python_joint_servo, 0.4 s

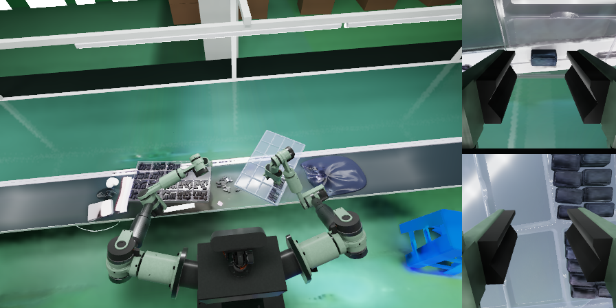R joints 143 -86 -96 -95 12 134 69, 473 -255 77, 20 -10 -97, -67 -74 -7, 37. L joints 26 85 -37 -75 -35 89 120, 635 146 64, 42 -5 -90, 12 99 0, 37. Camera -186 23 1361, 56 -3 -83, -10 -100 -3
right.servo_j([2.489, -1.501, -1.678, -1.662, 0.214, 2.344, 1.205])
right.gripper.move(0.037)
left.servo_j([0.461, 1.483, -0.641, -1.306, -0.610, 1.558, 2.092])
left.gripper.move(0.037)

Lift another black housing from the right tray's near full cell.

right.servo_j([2.381, -1.459, -1.717, -1.830, 0.242, 2.346, 1.160])
right.gripper.move(0.038)
left.servo_j([0.462, 1.484, -0.638, -1.299, -0.609, 1.559, 2.093])
left.gripper.move(0.039)
